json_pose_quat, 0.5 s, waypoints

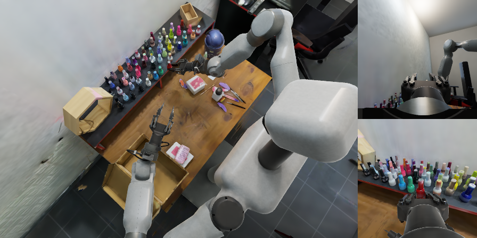R 631 -236 185, 80 31 -51, 35 -94 -1, 28. L 409 24 447, 32 -92 22, -94 -34 -6, 44. Camera 172 245 1330, 18 -22 -96, -77 -63 0
{"right": {"position": [0.631, -0.236, 0.185], "rotation": [0.094, -0.855, -0.153, -0.486], "gripper": 0.028}, "left": {"position": [0.409, 0.024, 0.447], "rotation": [0.431, 0.498, -0.379, 0.650], "gripper": 0.044}}

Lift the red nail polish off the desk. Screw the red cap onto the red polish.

{"right": {"position": [0.656, -0.235, 0.166], "rotation": [0.094, -0.854, -0.154, -0.487], "gripper": 0.016}, "left": {"gripper": 0.045}}
